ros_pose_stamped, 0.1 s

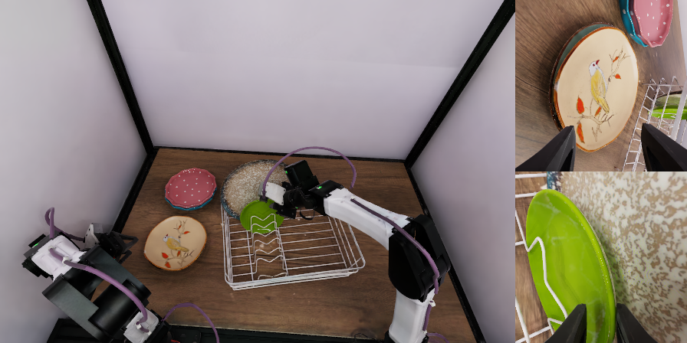R 390 23 134, 38 51 -77, 92 -15 35, 19. L 212 430 129, 65 -40 -65, 46 -47 75, 44. Camera -130 61 859, 67 2 -74, 6 -100 2
right_pose: {position: {x: 0.3903, y: 0.0231, z: 0.1342}, orientation: {x: -0.681, y: -0.649, z: -0.334, w: 0.059}}
right_gripper: {position: 0.0188}
left_pose: {position: {x: 0.2117, y: 0.4304, z: 0.1292}, orientation: {x: 0.824, y: 0.380, z: 0.233, w: 0.348}}
left_gripper: {position: 0.0442}

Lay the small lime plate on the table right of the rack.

right_pose: {position: {x: 0.3975, y: 0.0221, z: 0.1360}, orientation: {x: -0.688, y: -0.636, z: -0.346, w: 0.048}}
right_gripper: {position: 0.0177}
left_pose: {position: {x: 0.2119, y: 0.4302, z: 0.1294}, orientation: {x: 0.824, y: 0.380, z: 0.234, w: 0.349}}
left_gripper: {position: 0.0453}
